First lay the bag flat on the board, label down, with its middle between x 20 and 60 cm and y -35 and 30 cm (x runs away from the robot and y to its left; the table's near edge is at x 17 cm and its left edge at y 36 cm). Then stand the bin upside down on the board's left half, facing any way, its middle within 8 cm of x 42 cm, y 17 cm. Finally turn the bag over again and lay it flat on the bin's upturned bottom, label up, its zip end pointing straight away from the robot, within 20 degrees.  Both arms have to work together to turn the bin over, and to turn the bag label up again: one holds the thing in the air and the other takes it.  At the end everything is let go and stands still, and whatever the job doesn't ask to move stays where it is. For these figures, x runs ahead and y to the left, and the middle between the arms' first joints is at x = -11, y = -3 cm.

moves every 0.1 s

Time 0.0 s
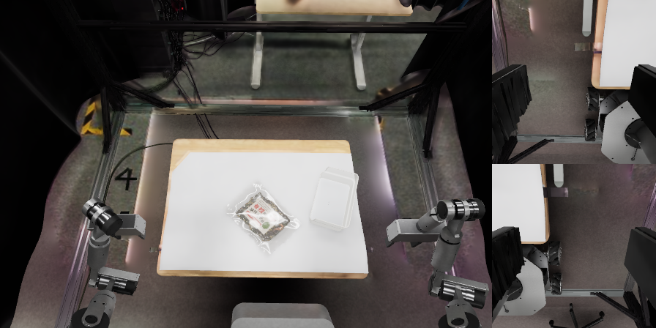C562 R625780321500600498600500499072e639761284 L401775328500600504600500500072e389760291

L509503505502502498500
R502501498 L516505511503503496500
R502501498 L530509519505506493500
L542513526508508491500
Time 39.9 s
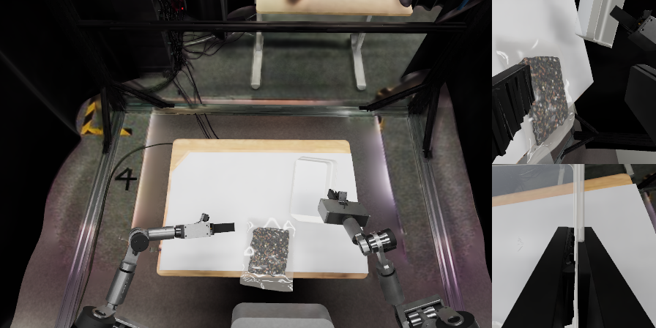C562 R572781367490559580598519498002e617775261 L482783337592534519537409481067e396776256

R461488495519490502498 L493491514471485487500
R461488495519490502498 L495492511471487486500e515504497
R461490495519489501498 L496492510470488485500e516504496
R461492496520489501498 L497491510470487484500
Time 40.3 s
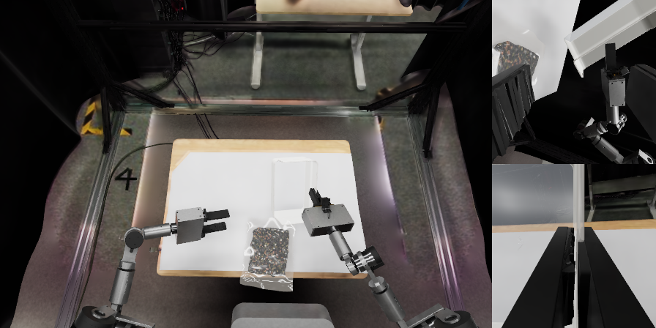C562 R556775367477534591597519517002e621777252 L480780342594525524519405526067e400777255

R461493496520490501498e498502480 L496492509471487484500
R461494495519490501498 L496493509471488484500
R461492495519490502498 L497493509471489483500
R461493496519490502498 L498493509471489483500
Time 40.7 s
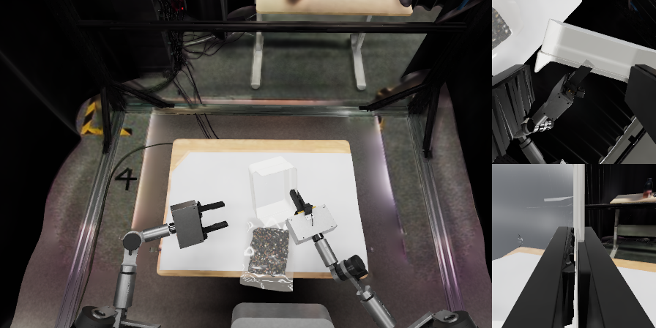C562 R536770365459500591591510540002e614778243 L479775347593513533484432571067e406778252

R464494497517491502498 L501494509470491483500
R469495497515492501498 L503495508470493482500
R482498498509496501498 L504495509471494481500
R492500500503499502498 L505495509471494481500
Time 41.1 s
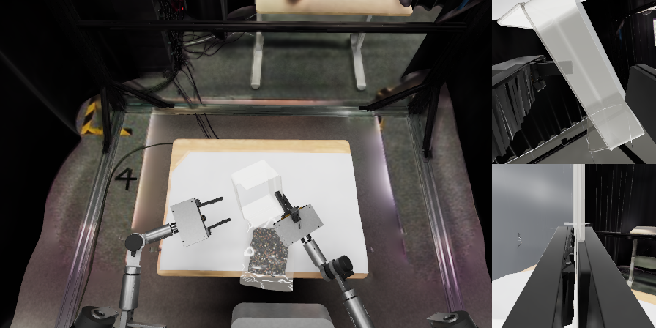C562 R525768363451483585586502550002e597776236 L480774350592506539464473589067e411778251

R497499501e499500503 L505495509471494482500e503500497
Re506502504 L504496509472494482500e500500496
L504498505480496487500
L503499503487498491500
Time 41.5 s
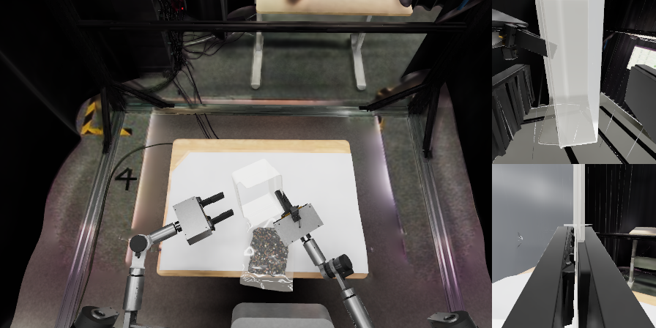C562 R525768364452482586587503550002e597776237 L482771354589500545456522587067e413778249

L501499502494499496500
Le494500499
Le494500499
hold
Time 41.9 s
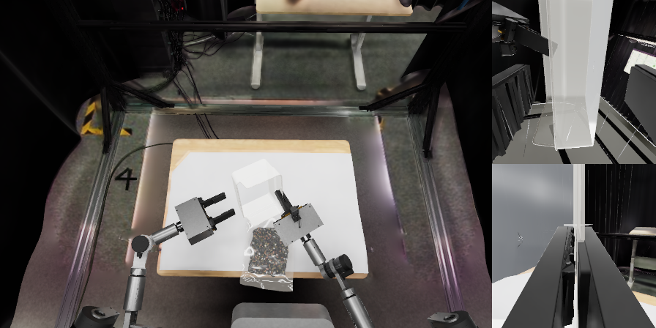C562 R525768364452482586587503550002e597776237 L483771354589499546456526586067e413778249

hold
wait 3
L505499503
L510499506
L516499510
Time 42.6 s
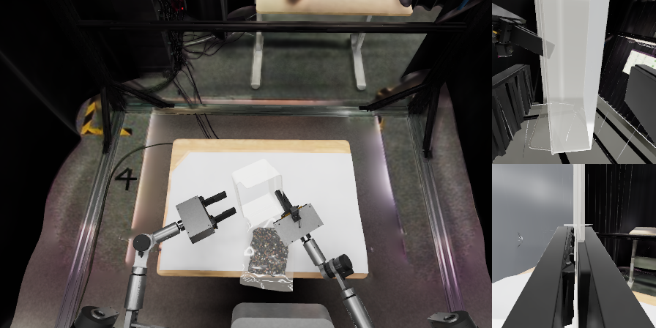C562 R525768364452482586587503550002e597776237 L483772355589500546455526586067e413778250

L522498515e500498518
L524497514e499498518
L522500511
L515499509
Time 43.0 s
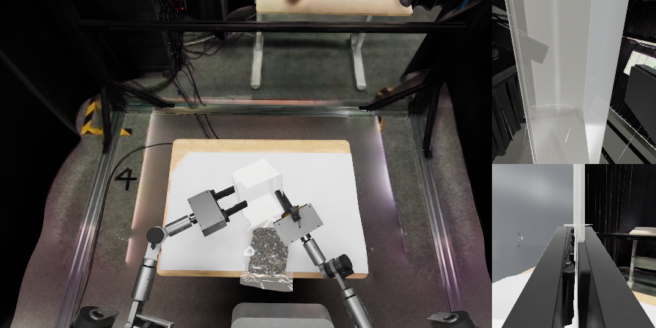C562 R525768364452482586587503550002e597776237 L494771362589500546455526586067e415777257

L510499505
L505500502499501500460e495499505
L501500501499501500460e493500503
L500500500500500500460
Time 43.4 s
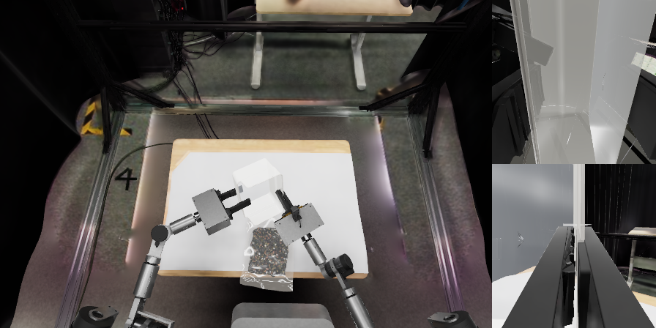C562 R526768365452482586587503550002e597776237 L497771362590500545457527586053e415777259

L500499500500499500460
L499500500499500500460
hold
hold
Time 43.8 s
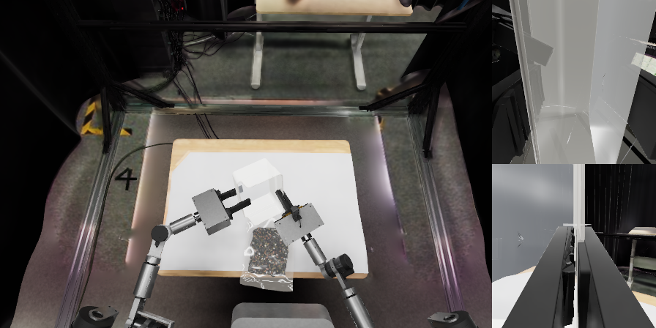C562 R526768365452482586587503550002e597776237 L497771362589500545457526586053e415777259

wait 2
R500500499500500499514
R500500499500500500506
R502500496501499500509
R504501494500500499514
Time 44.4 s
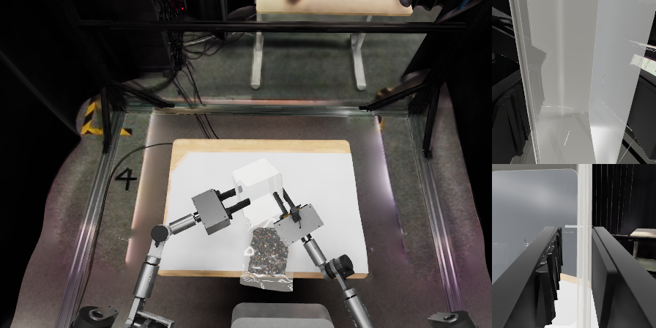C562 R525767363451481585586503550020e598776235 L496772362589501545457528586053e415777259

R513506479500500500522 Le489499502
R522509464500500500519 Le487499502
R523516456501500495518 L497503499504500503490
R520517452504500491515e523491457 L492504501508499505490
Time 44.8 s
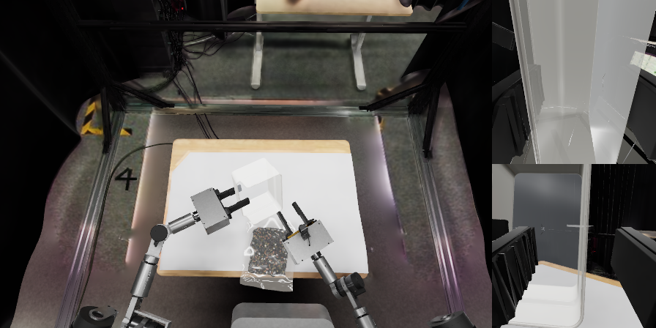C562 R533771347450480584586497551054e604774221 L495772363589501545456522587053e412777259

R510520454509499483505e521491465 L484508501516500510490
R500522457513498476500 L477512501524500515490
R496522458514498473500 L473514502525499516490
R495523458515498472500 L472514502526499517490
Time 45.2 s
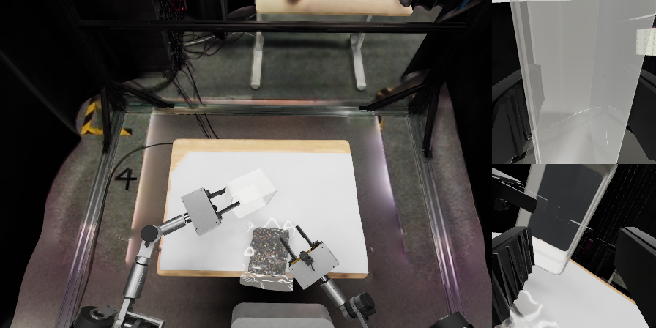C562 R534778331442484580578461549057e609770209 L487776363588503547454485588053e407777258

R494521458515498472506e515489477 L472514502527499517490
R494521458515498472506e517488478 L472514502526499517490
R494521457515497472500 L471514502526499517490
R494522459515498472500 L471514502527500517490
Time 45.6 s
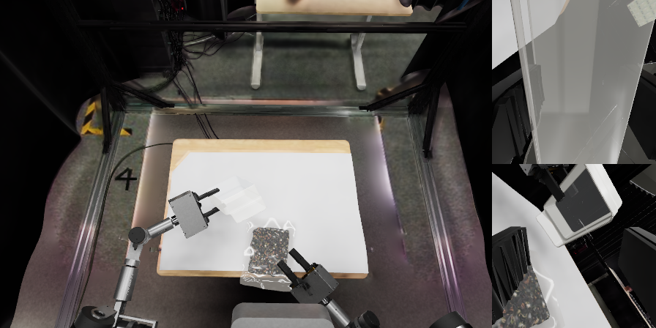C562 R530789310433495574544417533063e613764197 L473783364587506550466433567053e402777255

R494521458515498472505 L472513502526499517490
R494521458514498472505e506482476 L472513503526499517490
R495523461513498475500e506484481 L472514503526499517490
R495524462513497477500 L471513503526499517490
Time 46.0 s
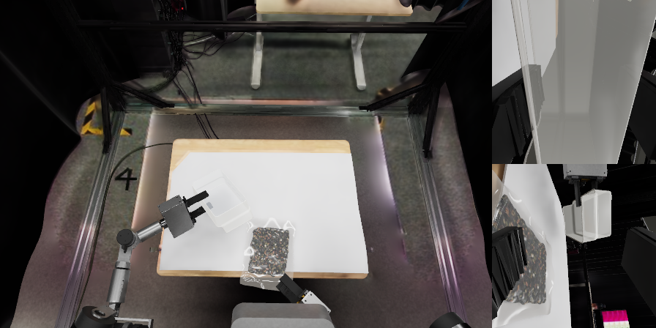C562 R526797292431506572504401512068e613757188 L461789364585507553488406531053e399777254

R497532472508499485500 L474515502523499515490
R499538482502500494500 L476516503521499513490
R501540488e501512513 L485520503512499508490
R500540491e505518519 L493524504504499503490
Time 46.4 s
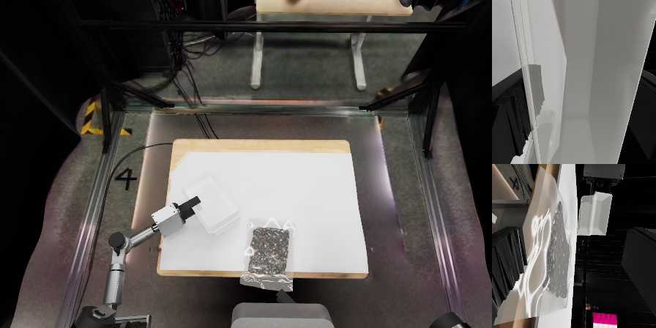C562 R526813285431510572494400507068e608756188 L453799364583507555504400506053e398777253

R500529494 L497520503
R500516497 L497515503
R500507499 L498510503
R500502500e510505505 L498506503500499502490
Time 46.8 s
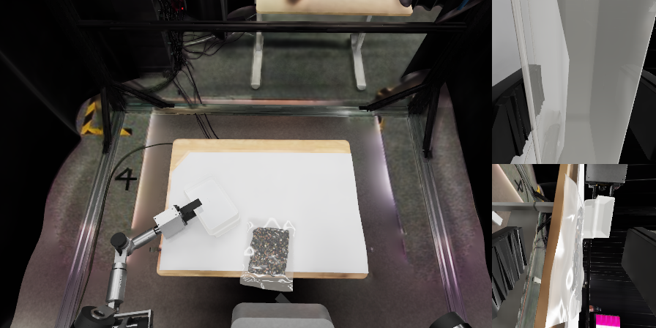C562 R525819283432510572494400508068e608759191 L453803365583506555504400505053e400777256

Re513505505 L497507503499499503514
L497508503499500503505
L497507502499500502512
L497502503499499501511
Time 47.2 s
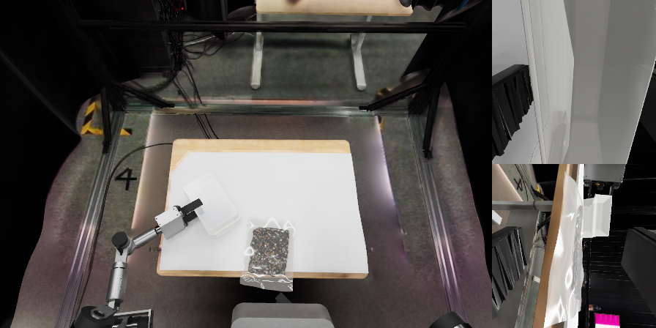C562 R525819283431510572494400507068e611760192 L453806365583508555506400506070e400777256

L497501503
Re506503503 L497500502
Re506502503 L498500502
L498500503
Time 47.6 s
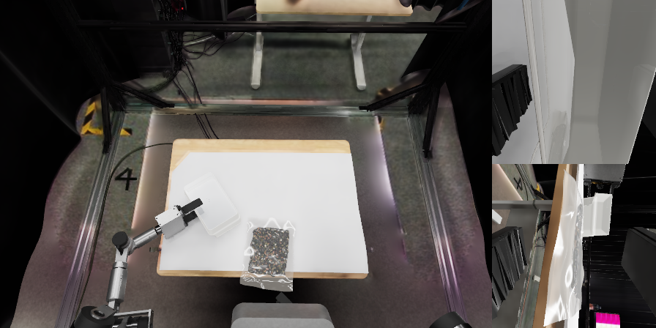C562 R526819284432510572494400508068e612761193 L454806365583509555506400506072e400777256

L497500503
L498501501
L499500501
hold
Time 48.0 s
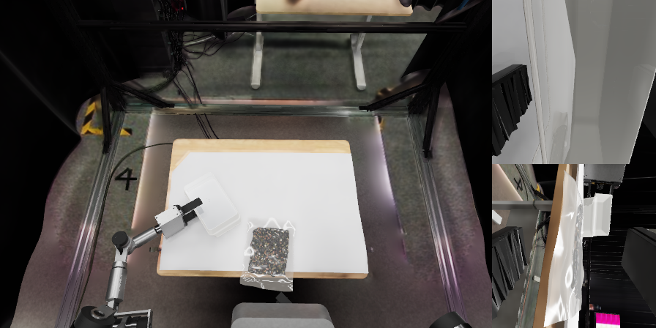C562 R525819284432510572494400508068e612761193 L453806365583509555507400506072e399777256

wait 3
L500499500
hold
L498498498
L497496497
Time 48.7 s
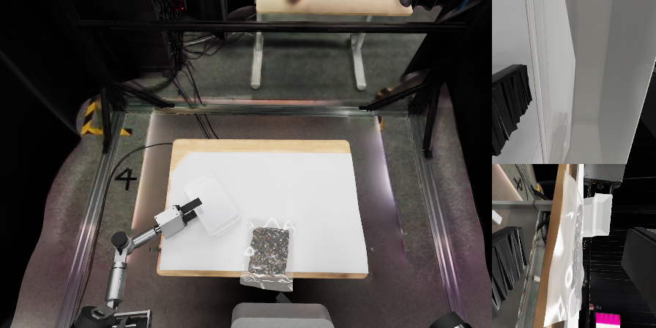C562 R525819284432510572494400508068e612761193 L453806365583509556507400507072e399777256

L487495491
L478495485
L472496481
L468495478501500501500
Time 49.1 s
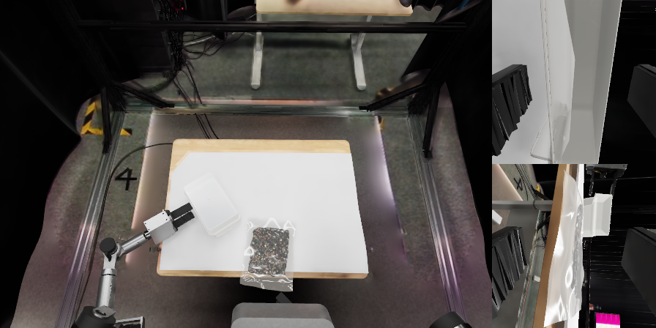C562 R525819284432510572494400508068e612761193 L445804359583510555507400506072e394776251

L477485480508502503500
L487475483514504505500
L496466486518506507500
L502460489522508509500
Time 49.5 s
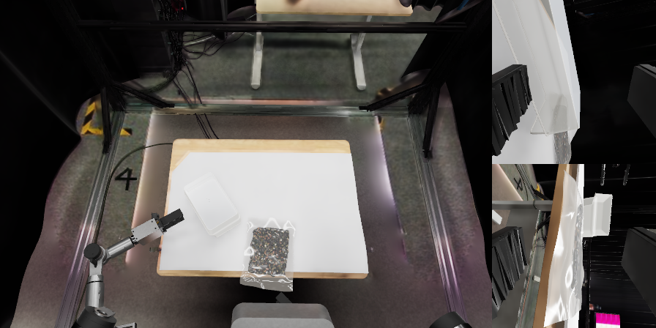C562 R525819284432510572494400508068e612761193 L438791351586504550515403481072e389775245

L503459489523508509500
L503459489523508509500
L502469492518506507500
L502478495512504504500e502501506
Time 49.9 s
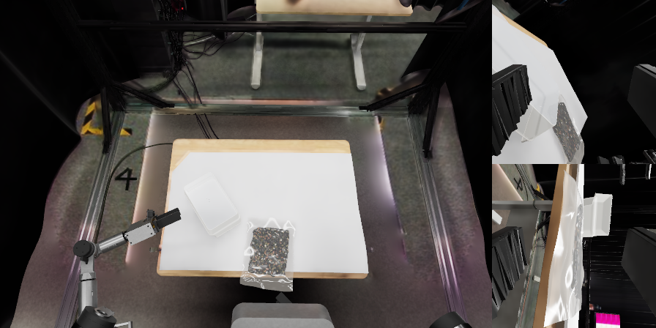C562 R525819284432510572494400508068e612761193 L439777347591500542522415452072e387775246

L501489498506502502500e504501504
L500496501
hold
hold
R495501506
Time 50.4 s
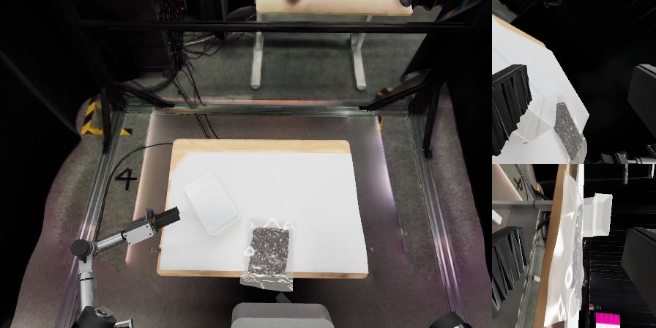C562 R525820284432510572494401508068e612761193 L439775347591500541523418448072e387775247

R489502511
R482502518
R477502524
R476502525e490515524
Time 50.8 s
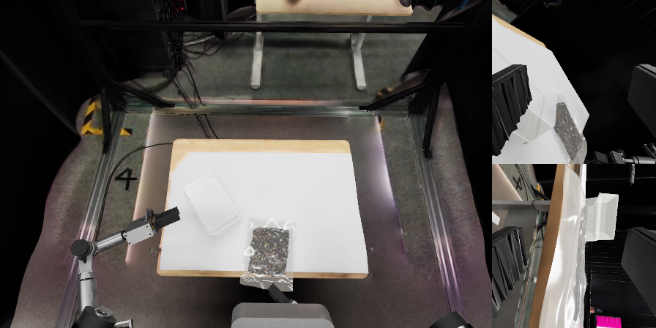C562 R517821292432510572493401508068e607765200 L439775347591500541523418448072e387775247

R477502523e491514525
R483500517
R488499512
R494499506500500500487
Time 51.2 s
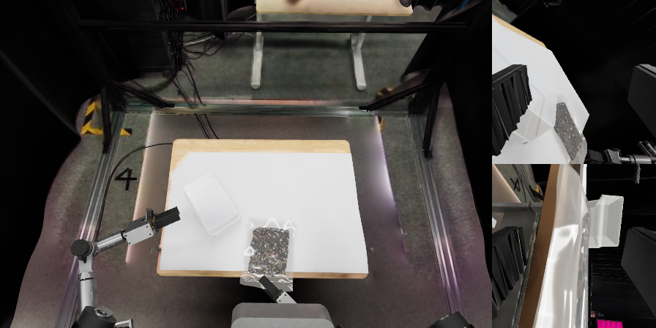C562 R511822298431510572493401508063e605769206 L439775347591500541523418448072e387775247

R498498502500500500487
R500497500500500500477e507502503
R500497500500500500480e508503503
R500497499500500500476
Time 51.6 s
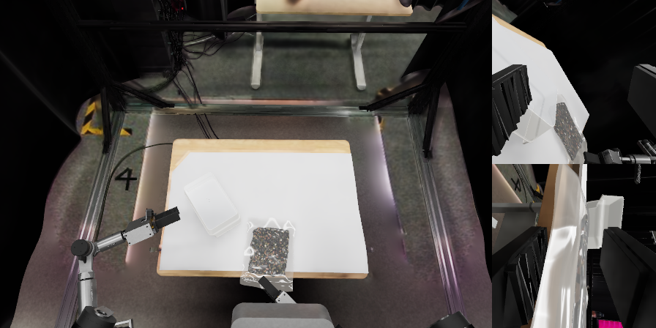C562 R511821298432511572493401509037e606770207 L439775347591500541523418448072e387775247

R500497500500500500480
R500497500501500501478
R500497500500500500482
Re505502502
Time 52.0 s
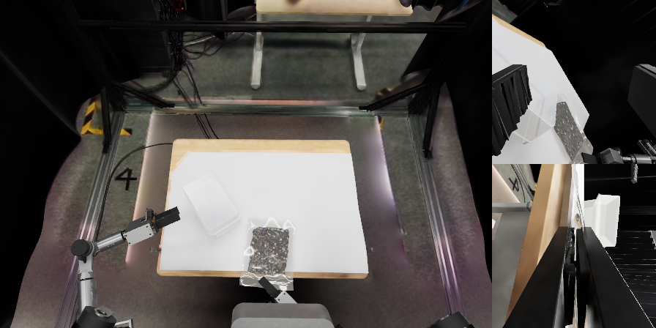C562 R510819299432510572494401509002e606770207 L439775347591500541523418448072e387775247

Re504502503
hold
hold
hold
hold
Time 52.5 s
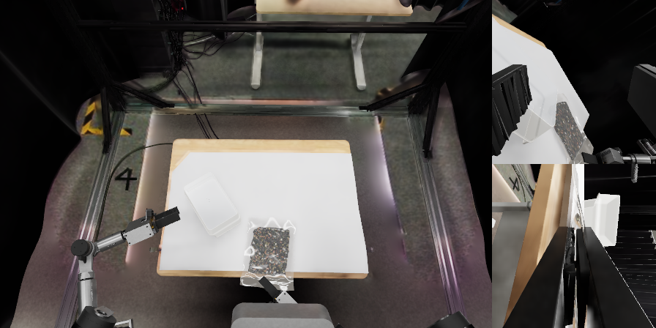C562 R511819299432510572494401509002e608770207 L439775347591500541523418448072e387775247

R501489501
R501478503
R502460505
R503445507501499501499
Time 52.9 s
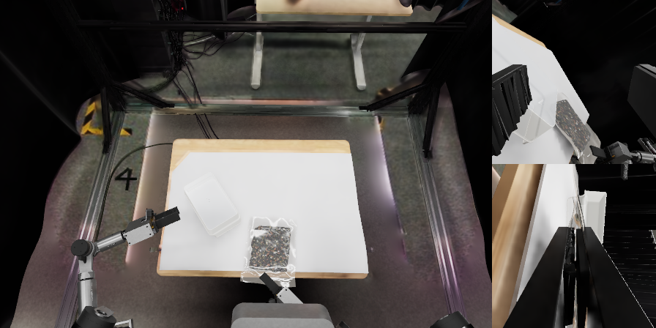C562 R511807301432511572493401509002e614769206 L439775347591500541523418448072e387775247

R504441510501498501499
R505444514501497500499
R506447522502497500499
R506450529501497500499
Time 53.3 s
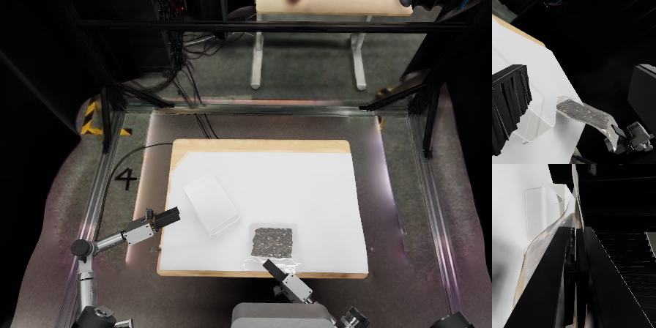C562 R514784309429512570493401510002e628773218 L439775347591500541523418448072e387775247

R506455531501496500499 L501500500501500500500
R506460532502496501499 L503501500502501500500
R507473533502497500499 L514501501510503501500
R506483533501497500499 L524501501517505501500
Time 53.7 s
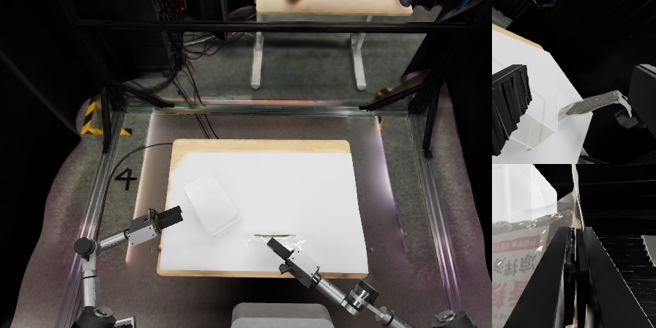C562 R517770323426511566493401509002e638774244 L442775347592497538523425438072e390775250

R506489533 L532501502522508500500
R507492533501498500499e512490539 L538502503526509501500
R507493532501497500499 L540501504527508501500
R507492533501497500499 L539500503527509501500
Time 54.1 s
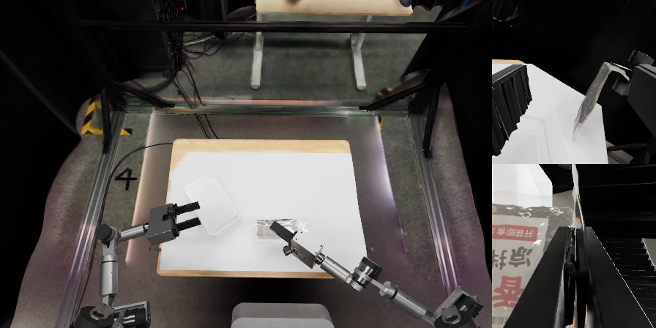C562 R519768334423511563493401508002e644770260 L456776347596487524515451414072e398776260

R509484526501498504499 L539500503527509501500
R512477519501499507499 L539501504527508501500
R515470507500500510499 L538501504524508501500
R517462499500500514499 L537500503523508501500
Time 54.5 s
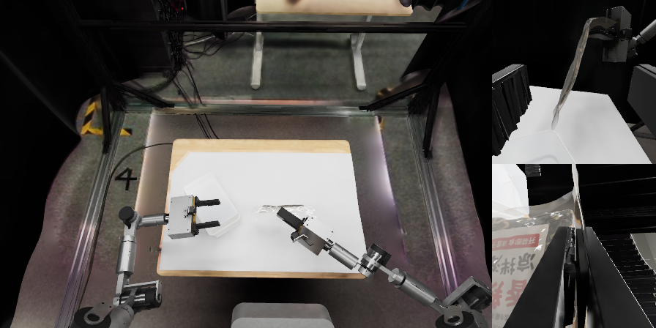C562 R525758342421502562503400507002e650765267 L473778348598483505503490401072e406773276

R517463496500500514499 L531499502516505501500
R516466497499500513499 L525498502507503500500
R510477498499500509499 L522499500503501500500
R506488499500500504499 L520499499
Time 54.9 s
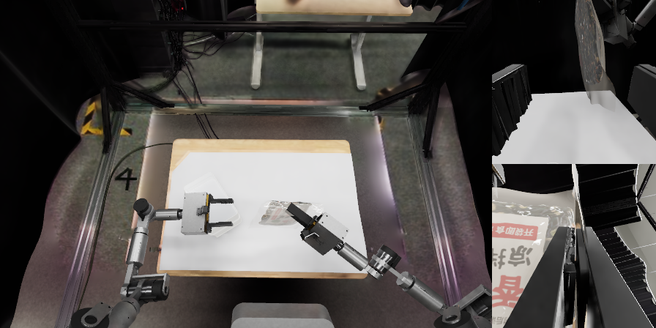C562 R531743340422487561522403507002e653765262 L486778348599484497498505400072e411770282

R503494499 L515499498
L510500499
L505499500
hold
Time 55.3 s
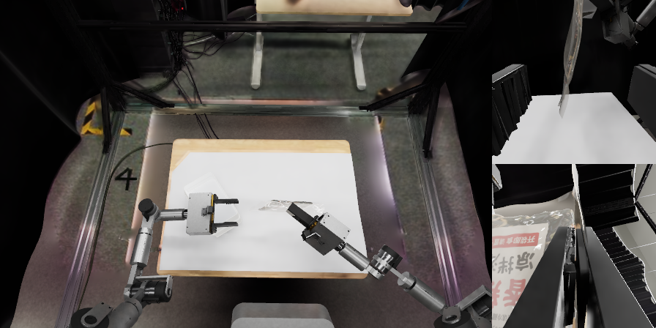C562 R531743340422486561523403507002e654765262 L489777348599484497498505400072e414770282

hold
hold
hold
hold
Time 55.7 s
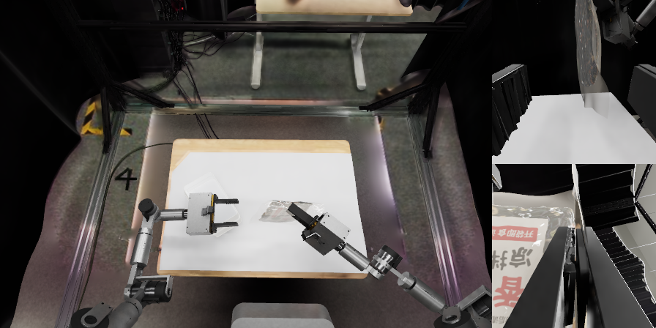C562 R531743340422486561523403507002e654765262 L489777348599484497498505400072e414770282

hold
hold
hold
hold
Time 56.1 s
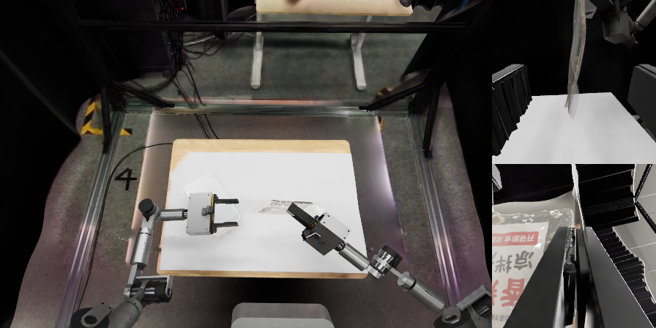C562 R531743340422486561523403507002e654765262 L489777348599484497498505400072e414770282

hold
hold
hold
hold
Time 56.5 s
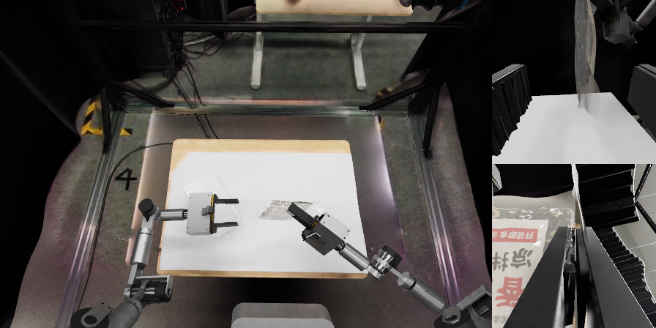C562 R531743340422486561523403507002e654765262 L489777348599484497498505400072e414770282

hold
L508500499
L515499499
L525496498
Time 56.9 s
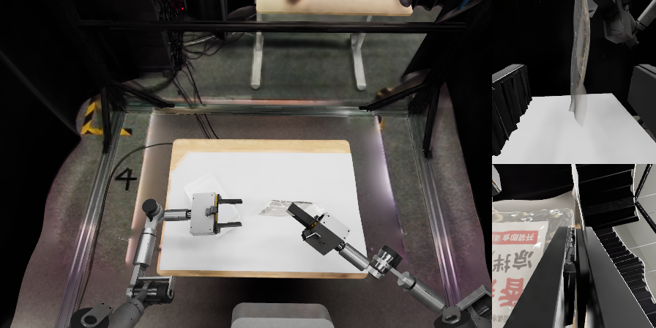C562 R531743340422486561523403507002e654765262 L494777348599484498498505400072e416770281

L533495498
L534495498
L532494499
L523495499
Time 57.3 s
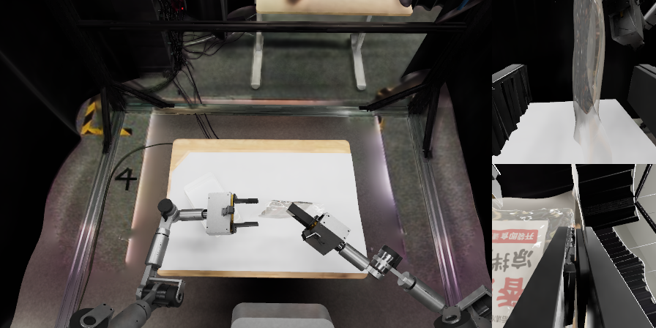C562 R531743340422486561523403507002e654765262 L508775347599484497498505400072e423770281

L514497499
L507499500500500499460
L502500500500500499460
L500500500500500500460
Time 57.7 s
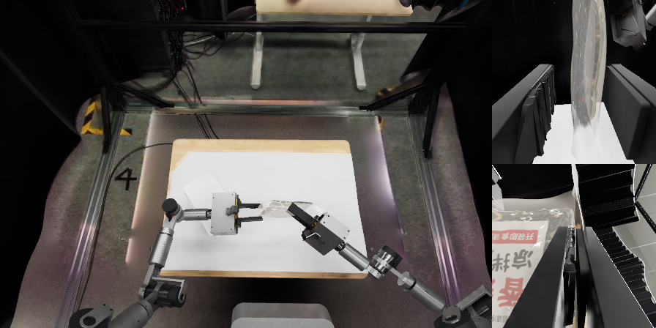C562 R531743340422486561523403507002e654765262 L511774347599484497498506400023e425770281

L500500500500500500465
L500500500500500500489
L500500500499500500490
L500500499499500500491
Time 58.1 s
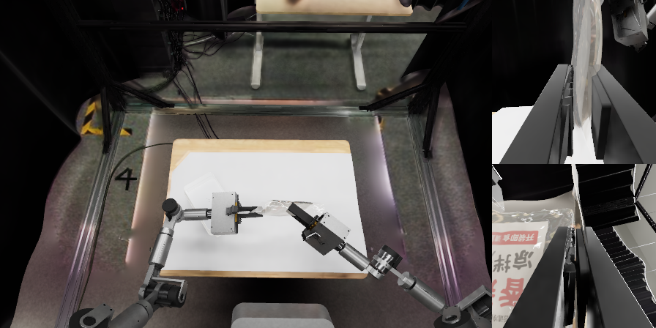C562 R531743340422486561523403508002e654765262 L511774347599484498499506400010e425770281

L500500499500500500491
hold
hold
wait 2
R500500500500500500514
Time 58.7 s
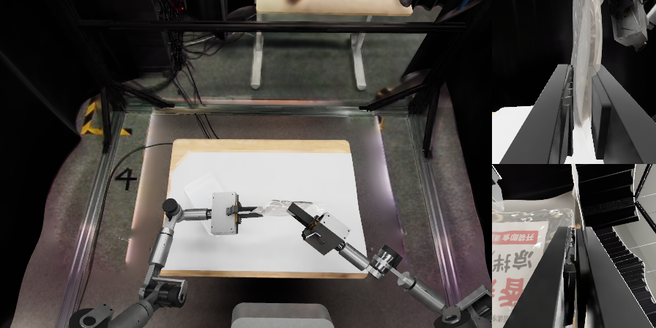C562 R531742340422486561523403507007e654765262 L511774347599484498499506400010e425770281

R500501500500501500508
R503501498500500501518
R505501495501500502520
R515505484503501504525 L499500501
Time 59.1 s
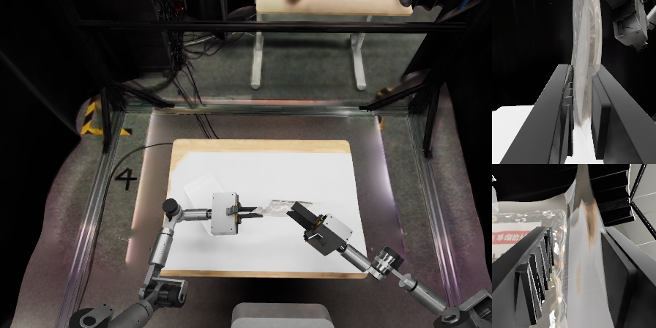C562 R534741338423482561527404505039e655764258 L511775347599484498498505400010e425770281

R525508473505500507521
R535521472504500506515 L491498501493499499491
R542530473503501505512 L483497503487498498491
R538533479502501503511 L472497505480497498491
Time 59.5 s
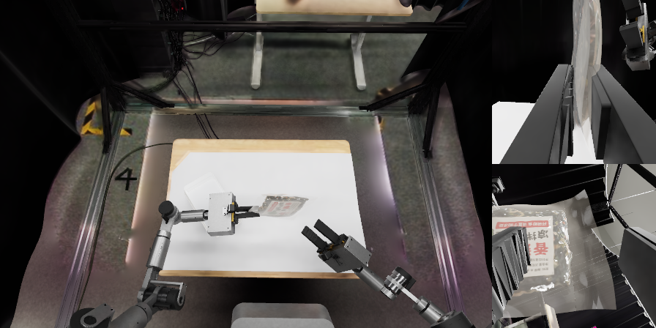C562 R546747326425469559537407498063e662762241 L508773347598482500499495400010e424771279

R533532485501501501508 L463496506474497497491e477510481
R520520492 L460497506472496496491e475509480
R508510497 L459497505472496497491
R503504499 L459497506473497497491
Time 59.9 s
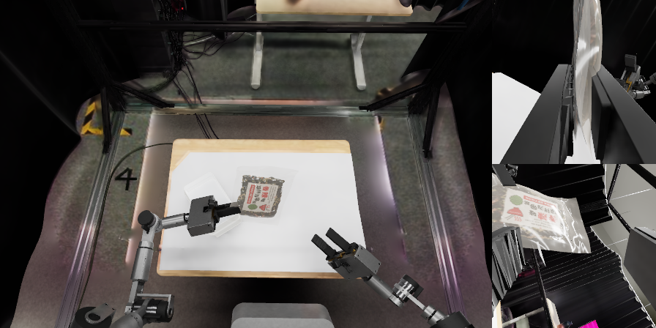C562 R556756322426468559537407497071e665759235 L489771351597480515503448414010e414775269

R501502500 L460497507472496496491
L460501506472496496491
L459506505472497497491
L459512507472496497491
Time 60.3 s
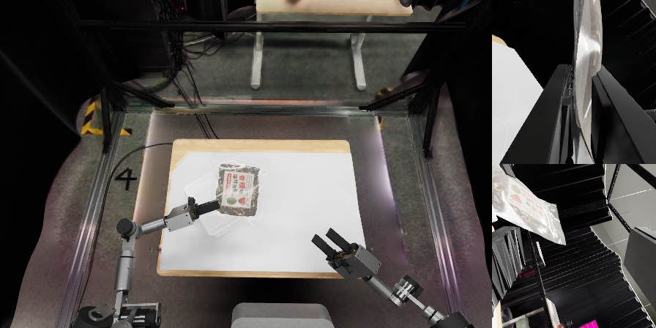C562 R556756322426468559537407497071e665759235 L471772354595485528503416446010e404776262

L460516506473496497491
L460517506472496497491
L459518506472496497491e481498493
L464521505477497497491e485497497
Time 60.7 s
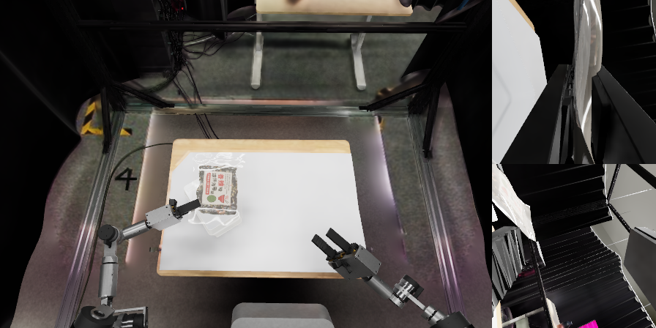C562 R556756322426468559537407497071e665759235 L454780357592495538500401487010e395776258

L469522505481497498491
L479526503489498499491
L487529501497500500491
L492525501
